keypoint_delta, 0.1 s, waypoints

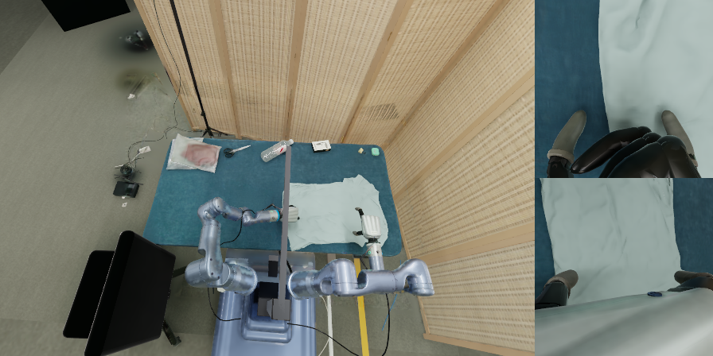R 449 1158 359, -35 82 46, 9 -45 89, 100, tips -5 72 141, -10 160 142, -27 84 109, -35 83 78, -49 87 64. L 132 1316 439, 0 100 0, 100 0 4, 75, tips 28 76 134, 42 139 145, 49 71 98, 49 79 70, 60 81 55. Camera 1343, 1 89 45, 100 -1 0

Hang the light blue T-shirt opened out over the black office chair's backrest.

L500514500496500499504500501t500500500i500500500
